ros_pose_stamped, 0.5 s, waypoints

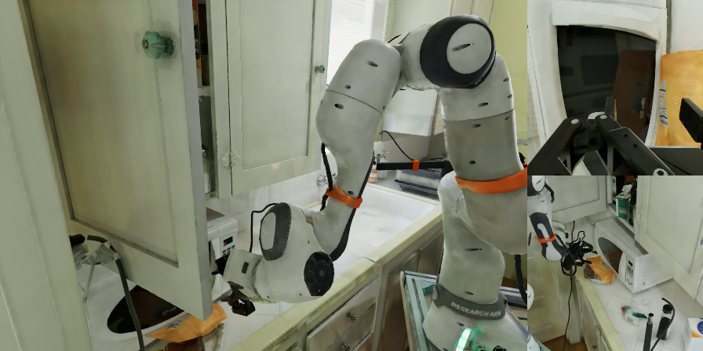R 549 115 199, 74 -40 -53, -46 27 -85, 59. Camera 251 682 684, 30 -91 -30, -95 -31 0
pose: {position: {x: 0.5486, y: 0.1152, z: 0.1987}, orientation: {x: -0.440, y: 0.757, z: -0.413, w: 0.251}}
gripper: {position: 0.0592}

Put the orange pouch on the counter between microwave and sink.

pose: {position: {x: 0.5258, y: 0.1349, z: 0.1011}, orientation: {x: -0.392, y: 0.782, z: -0.347, w: 0.339}}
gripper: {position: 0.0601}
